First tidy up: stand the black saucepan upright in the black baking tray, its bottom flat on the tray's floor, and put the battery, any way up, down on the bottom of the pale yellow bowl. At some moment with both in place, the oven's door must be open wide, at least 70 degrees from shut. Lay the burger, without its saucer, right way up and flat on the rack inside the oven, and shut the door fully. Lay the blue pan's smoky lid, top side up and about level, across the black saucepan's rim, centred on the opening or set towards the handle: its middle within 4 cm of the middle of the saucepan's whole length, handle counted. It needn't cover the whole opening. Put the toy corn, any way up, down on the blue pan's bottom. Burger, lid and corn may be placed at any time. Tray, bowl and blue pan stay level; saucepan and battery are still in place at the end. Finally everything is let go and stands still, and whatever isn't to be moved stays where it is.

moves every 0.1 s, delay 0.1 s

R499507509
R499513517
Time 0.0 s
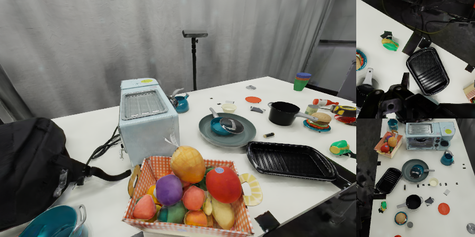C532 R639511326487598487439481423088e688420224

R497529534501501499500
R496543548501502499500
R494557560501504497500
R493567567501507496500
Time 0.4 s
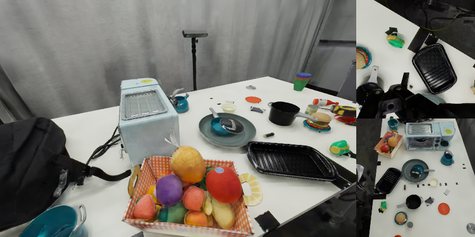C532 R638518334487599489437483424088e683417232

R493572571502509495500
R494574572502510494500
R495569566502509493472
R496563561502508493472
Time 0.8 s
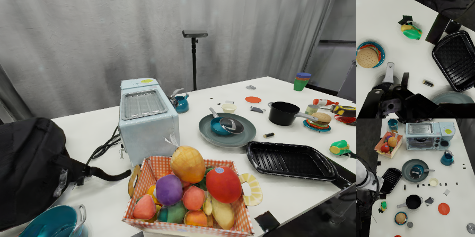C532 R637538351489599493429487431087e669415253

R497549550502506495475
R498538541502505496485
R498530535503504497495
R498527532503504498500
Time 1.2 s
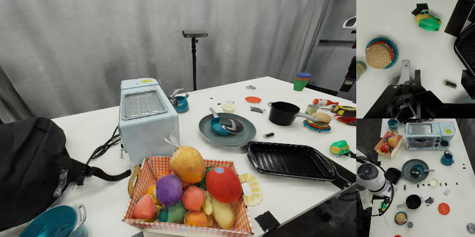C532 R636553363495600494424492436060e655419271

R496536538503505498500
R495548544503506497500
R495555546503506496500
R495560545503505496500
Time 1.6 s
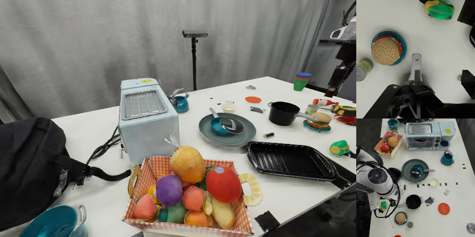C532 R636563372497600497420496441060e647424281

R497551537502504497500
R498541529502503498500
R499524520
R498510514
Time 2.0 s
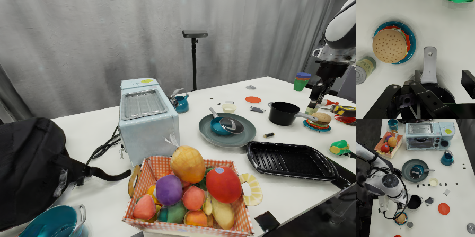C532 R635577380501600499417500444060e639434292

R498502509
R498498507
R498498505
R498499504
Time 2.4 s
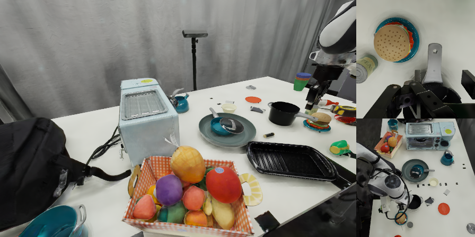C532 R635579382502600499417501444060e638437295

R498499503
R499499502
hold
hold
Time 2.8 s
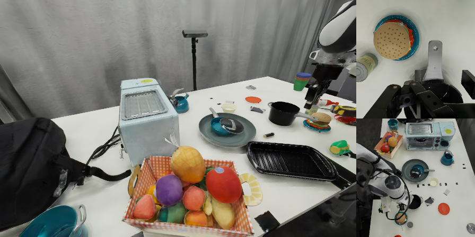C532 R635579383501600500417501445060e638437295

hold
hold
R501509499
R502519499
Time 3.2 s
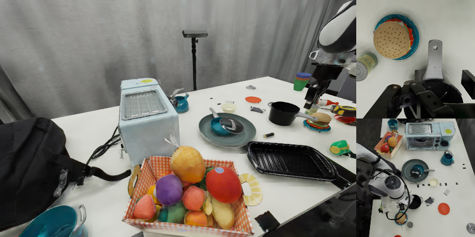C532 R635579383500600500417500445060e638437295

R503531499
R504540499
R504539500
R503535502
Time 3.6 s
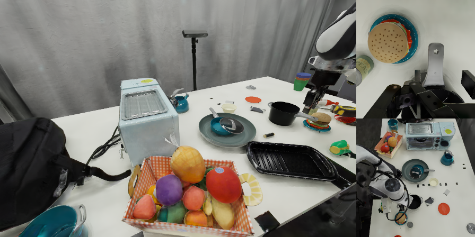C532 R635585383499600500417500445060e638440298

R501526504
R500519505
R500513505
R501510504
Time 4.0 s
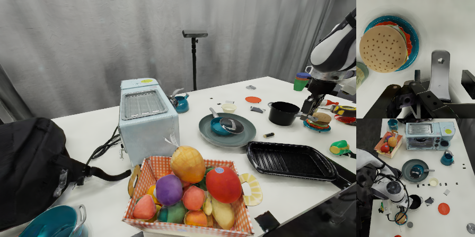C532 R635593382500600500417500445060e637444302

R501507503
R501505502
R501505502
R501504502
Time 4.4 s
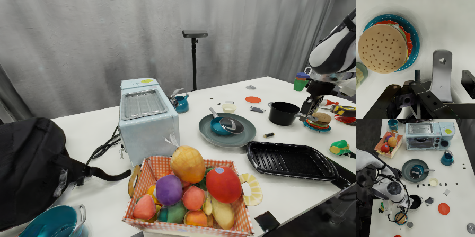C532 R635594383500600500417500445060e636445303

R501504502500500500460
R501503501500500500460
R501502501500500500460
R500501500500500500460
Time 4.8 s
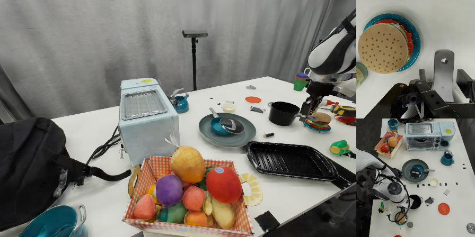C532 R636595383500600500417500444043e636446303

R499500500500500500462
R499499500500500500472
R499499500500500500474
R500499499500500500474
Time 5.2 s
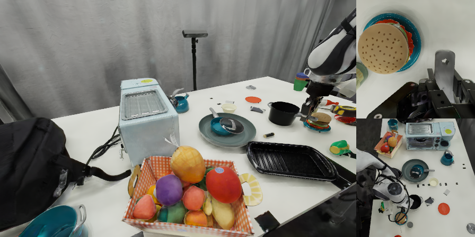C532 R636595383500600500417500444026e636446303

R500499499500500500474
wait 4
R499489498
R499478497
R492465486
R486453472499502500490
R477452449498505499490
R470455430497508499490
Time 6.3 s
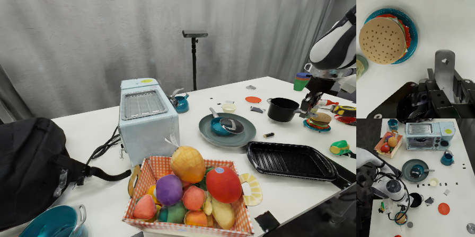C532 R632589383499600502417500445026e636442299

R470465425497508499490
R474474428497508499490
R485481443499507498490
R493486457500507498490
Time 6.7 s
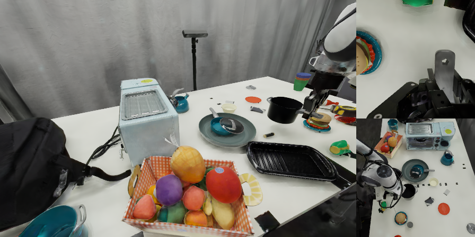C532 R621581366498600500413498450026e635432287

R494489460500507498490
R490490458500508498490
R480491444501510498490
R470491432501512499490
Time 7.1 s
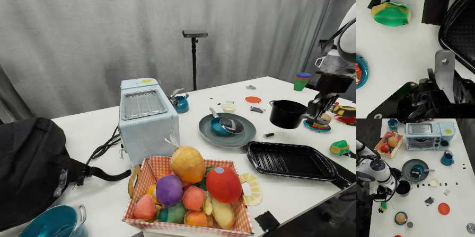C532 R616579355499600499410499456026e635428280

R464494421501513499490
R462495416501513499490
R466499420501512500490
R470501427501511500490
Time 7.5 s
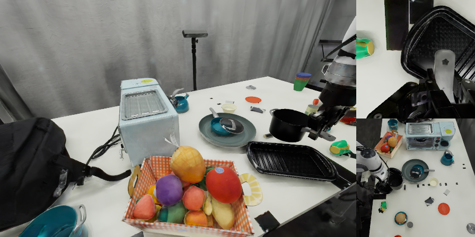C532 R603580334500600499406500466026e634425272

R478505443500509500490
R484507455500507500490
R491515473500505500490
R497522485500505500490
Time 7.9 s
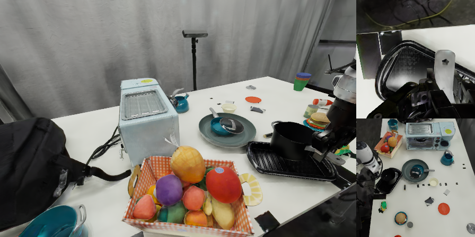C532 R594582317500600499404500473026e631424266

R501526494501504500490
R504528500
R504524503
R502520504
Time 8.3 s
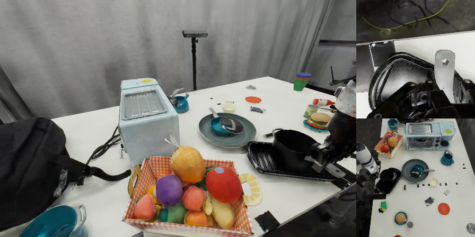C532 R594589313500600500403500476026e627426268

R500514504
R499510503
R499506503
R499503502
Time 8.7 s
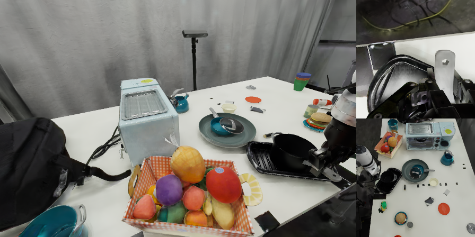C532 R594593313500600500403500476026e624429271

R499502502
hold
hold
hold
hold
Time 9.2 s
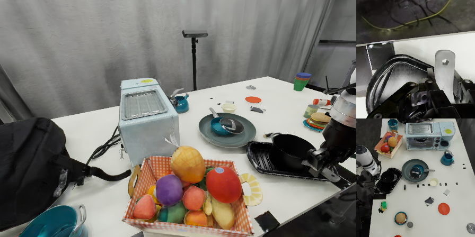C532 R594593314500600500403500476026e623430271

hold
hold
hold
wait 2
R500499500500500500526
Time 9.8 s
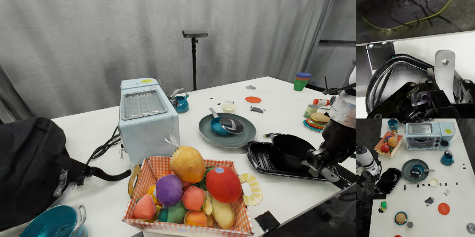C532 R594593314500600500403500476026e623430272

R500499500500500500526
R500499500500500500526
R501499499499500500518
R501500499499500500510
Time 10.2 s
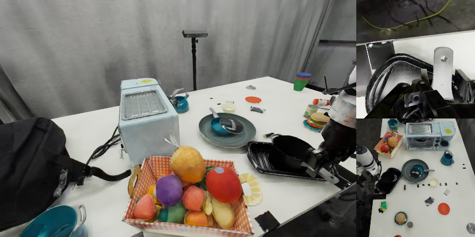C532 R594593314500600500403500476047e623430272

hold
hold
hold
hold
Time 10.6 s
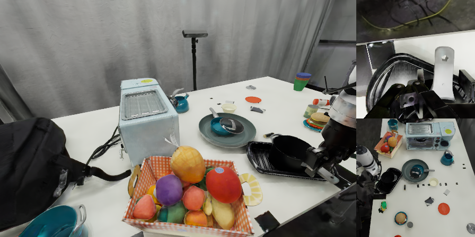C532 R594593314500600500403500476052e623430272

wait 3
R500489500
R500479500
R497460506
R493442511501501501500
R485437523501503502500
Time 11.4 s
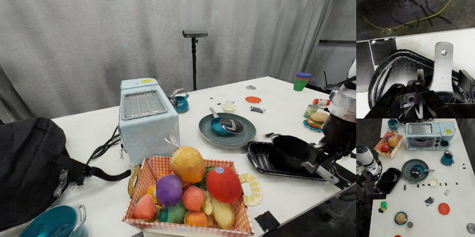C532 R594589316500600500403500476052e626428269

R479438531501505503500
R478453536501505503500
R480468539501505502500
R484483534501504500500
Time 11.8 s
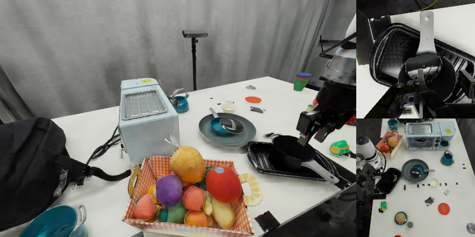C532 R588573326495600501402496479052e636421265

R488493528501503499500
R486499533502504499500
R483503540502505500500
R474508555502506501480
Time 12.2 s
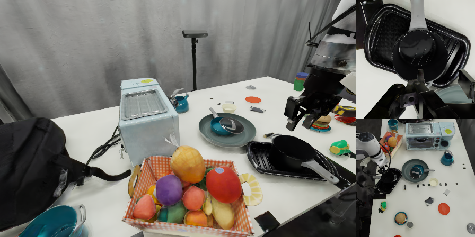C532 R583568335493600503402494482052e635422266

R466513568502506502480
R460521577502506502482
R457528582502506502492
R456535581502506502500
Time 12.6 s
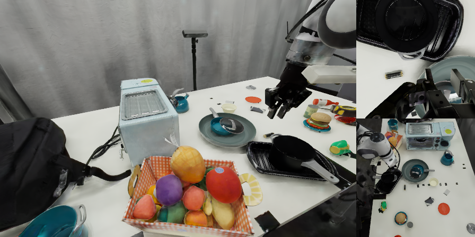C532 R575568352489599506401489488032e628428273

R456540579502506502500
R460541569502504501500
R464540559501503501500
R472535543
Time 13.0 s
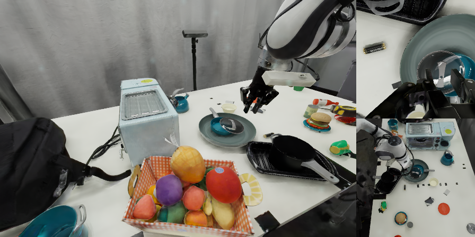C532 R565576374486599509401486494032e618442285

R478530531
R485520518
R489513510
R492507504
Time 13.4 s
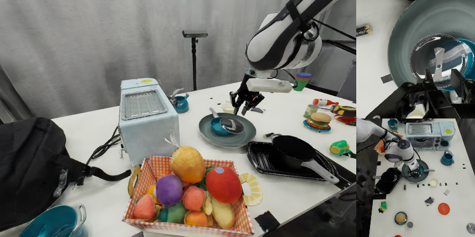C532 R561583383485598510401486495032e613452291

R494504501
R496504500
R497504499
R498505499
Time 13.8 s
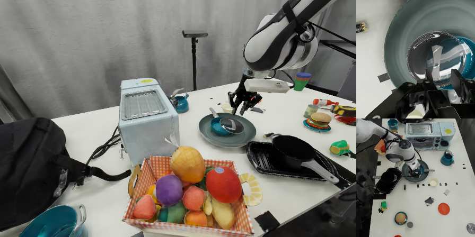C532 R559584384485598509401486495032e613453292

R498504500
R499503500
hold
hold
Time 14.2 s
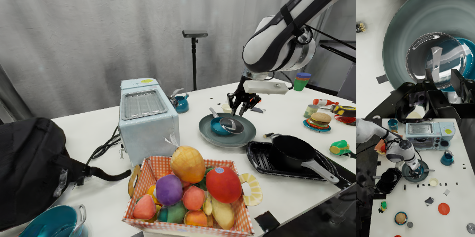C532 R559585383486599509401486495032e612454292

hold
hold
hold
hold
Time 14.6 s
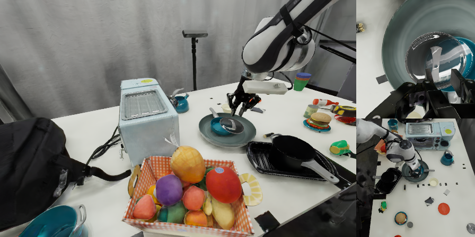C532 R559585384485599509401486495032e612455292

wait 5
R502499500
R502499500
R502499500
R502499500
R502499500
R501507501501501501500
R499514501
R497522502502501502500
R495529504502502502500
R493529506502502503500
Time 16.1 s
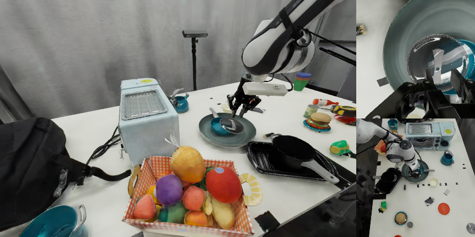C532 R559587383486599509401487495032e612455292

R491527507502502504500
R490521509502501504500
R490517510502501504500
R490513510502501505500
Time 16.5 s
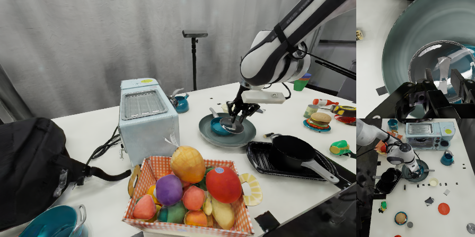C532 R559594382488599509401488495032e610459294

R490511510502501505500
R491509509502502505500
R492507508502501504500
R492506508502501504500
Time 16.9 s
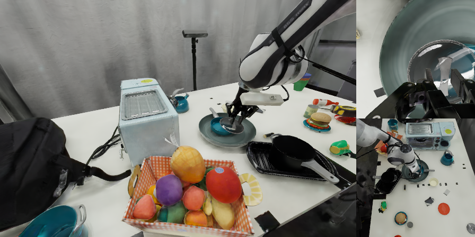C532 R559595383487599509401488496032e610461295

R492505507502501504500
R492506507502501504500
R494506506501501504500
R496505504501500502468
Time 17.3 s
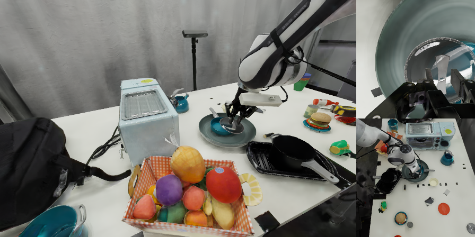C532 R558596384485598510401486497032e610462295

R498502503500499501468
R499500501500499501471
R499498500500499500481
R501499499500499500488
